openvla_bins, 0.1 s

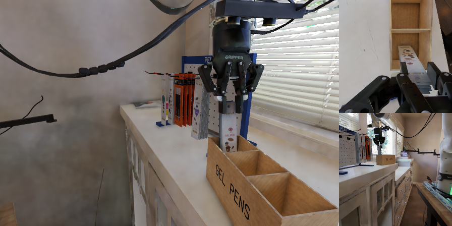R 129 -11 388, 3 100 8, -99 4 -14, 33. Camera 272, 0 -96 -27

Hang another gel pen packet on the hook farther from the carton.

128 128 129 128 128 128 54
